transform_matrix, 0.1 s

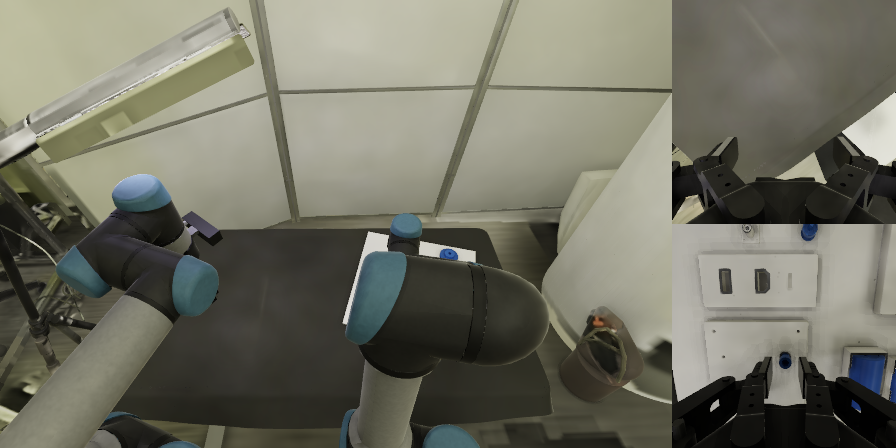R 465 -238 57, 0 0 -100, -31 -95 0, 25. L 331 247 320, 2 -2 -100, -66 -75 0, 85. Camera -113 -48 970, 69 -2 -72, -5 -100 -2
right matrix: 0.950 -0.311 -0.004 0.465 -0.311 -0.950 -0.002 -0.238 -0.003 0.003 -1.000 0.057; gripper: 0.025
left matrix: 0.749 -0.663 0.024 0.331 -0.662 -0.749 -0.020 0.247 0.031 -0.001 -1.000 0.320; gripper: 0.085

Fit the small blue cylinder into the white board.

right matrix: 0.950 -0.312 -0.002 0.467 -0.312 -0.950 -0.002 -0.239 -0.001 0.003 -1.000 0.063
